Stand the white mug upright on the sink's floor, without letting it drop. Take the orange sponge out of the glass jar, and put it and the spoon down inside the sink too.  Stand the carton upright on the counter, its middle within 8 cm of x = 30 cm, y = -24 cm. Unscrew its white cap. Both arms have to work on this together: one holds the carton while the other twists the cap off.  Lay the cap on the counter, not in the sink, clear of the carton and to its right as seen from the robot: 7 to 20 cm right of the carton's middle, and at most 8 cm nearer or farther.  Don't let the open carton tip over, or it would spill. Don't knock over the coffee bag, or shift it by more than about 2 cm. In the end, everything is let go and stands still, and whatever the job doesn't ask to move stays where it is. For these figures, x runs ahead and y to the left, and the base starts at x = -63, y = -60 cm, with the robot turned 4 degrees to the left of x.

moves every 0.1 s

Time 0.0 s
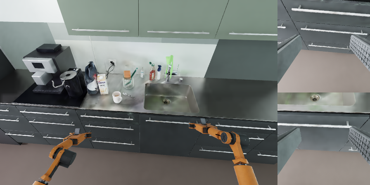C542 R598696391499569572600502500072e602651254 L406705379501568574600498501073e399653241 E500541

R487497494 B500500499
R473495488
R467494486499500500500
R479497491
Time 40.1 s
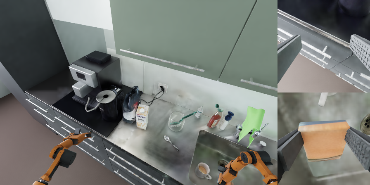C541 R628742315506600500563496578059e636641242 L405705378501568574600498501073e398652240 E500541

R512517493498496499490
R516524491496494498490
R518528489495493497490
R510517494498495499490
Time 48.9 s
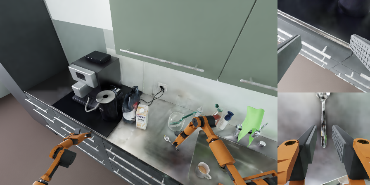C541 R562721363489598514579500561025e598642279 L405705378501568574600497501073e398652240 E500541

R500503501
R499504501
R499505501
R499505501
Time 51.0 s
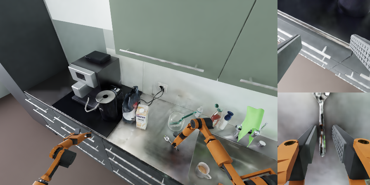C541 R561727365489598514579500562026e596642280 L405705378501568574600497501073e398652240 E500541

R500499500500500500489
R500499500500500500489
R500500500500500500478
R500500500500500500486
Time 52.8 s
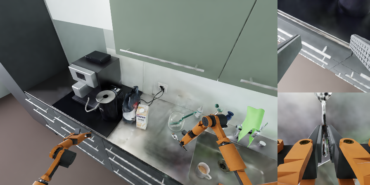C541 R571710356490598516587500550008e604644272 L405705378501568574600498501073e398652240 E500541

R526499479500511500493
R528502478500512500493
R527504478499511500493
R526506479500511500493
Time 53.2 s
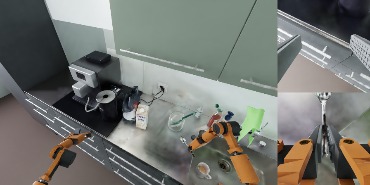C541 R582710348493598517594501535008e609647262 L405705378501568574600498501073e398652240 E500541

R526508478500512499493
R525509478500511499493
R524510479500511500493
R526512478499512500493
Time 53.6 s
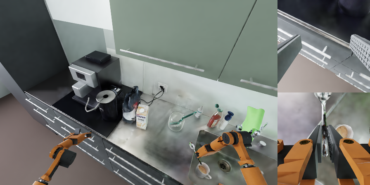C541 R592714339496598518598501518008e613649251 L405705378501568574600498501073e398652240 E500541

R525512479500512500493
R523514479500512500493
R524516478500512500493
R522515480500511500493
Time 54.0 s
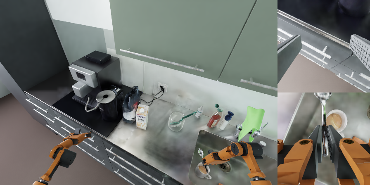C541 R602720330499598518600501500008e615649240 L405705378501568574600498501073e398652240 E500541

R521517480499511500493
R522519480500512500493
R521519481500512500493
R519521480500512500493
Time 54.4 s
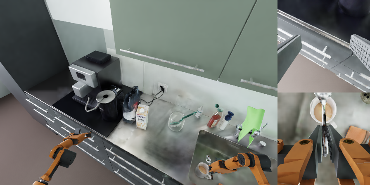C541 R611728323502598518598501482008e616649231 L405705378501568574600498501073e398652240 E500541

R518524481500512500493
R517523482499511500493
R514525484500511500493
R512529486500512500493
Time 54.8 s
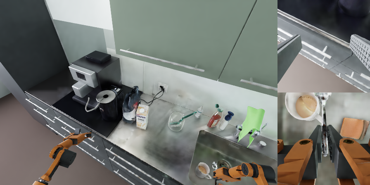C541 R619738316506598518594501465008e615649225 L405705378501568574600498501073e398652240 E500541

R510529486499511500493
R505530492500511500493
R499533495500512500493
R496531497500512500493
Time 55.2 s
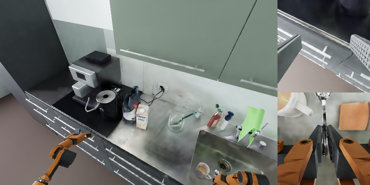C541 R620752311509598515586500449008e609650224 L405705378501568574600498501073e398652240 E500541

R492530502500509500493
R489528506500506500493
R489523506500505500493
R492518506500504500493
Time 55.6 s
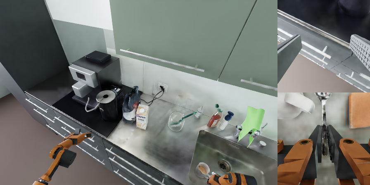C541 R617763313510598514580500441008e604651229 L405705378501568574600498501073e398652240 E500541

R495515503
R499513501
R500511500
R500508501
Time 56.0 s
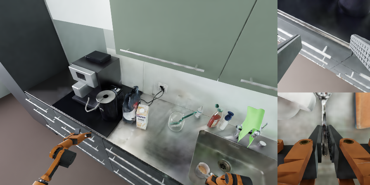C541 R617768314511598514580500439008e603651233 L405705378501568574600498501073e398652240 E500541

R500506501
R500505500
R500505500
R500505500
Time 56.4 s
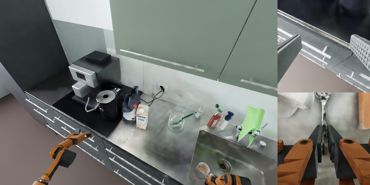C541 R617770314511598514580500439008e603651234 L405705378501568574600498501073e398652240 E500541

R500505500
R500505500
R499502500
hold
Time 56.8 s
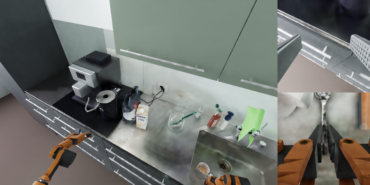C541 R617772314510598514580500439008e603651235 L405705378501568574600498501073e398652240 E500541

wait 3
R500500500500500500521
R500500500500500500521
R500500500500500500519
R501500500500500500505
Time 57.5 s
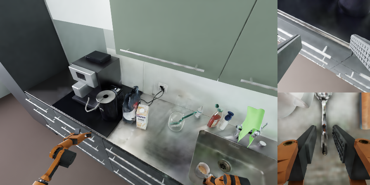C541 R617772314510598514580500439027e603651234 L405705378501568574600498501073e398652239 E500541

hold
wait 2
R498486498 L512483494501505500500
R497471496 L525466488502510501500
R498457490 L526466487503512501500
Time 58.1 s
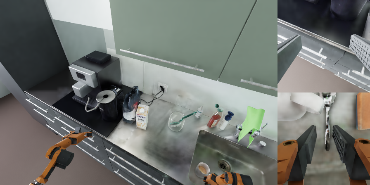C541 R615762314510598515580501440027e603651230 L410695376507566575600499492073e394652237 E500541

R499450483 L522471489503512501500
R500465487 L513483493501508501500
R500482492 L505494497500504500500
R500487495 L503497498501503500500
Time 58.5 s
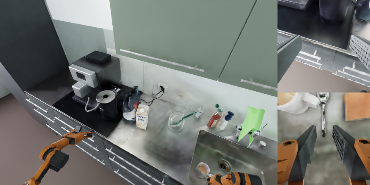C541 R614750310510598515580501440027e603650222 L415689373514564575598500482073e388651236 E500541

R500486496 L503497499501503501500
R500486496 L503497499501503501500
R500487496 L503496499
R500487495 L503496498500503500500
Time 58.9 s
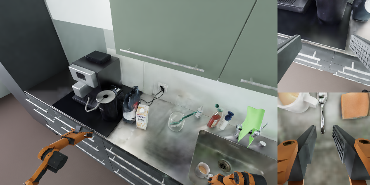C541 R614744308510598515580501440027e604650219 L416688373516564575598501478073e385650236 E500541

R500487495 L503496499500504500500e485496502
R500487496 L501498499
R500487496
R500487496
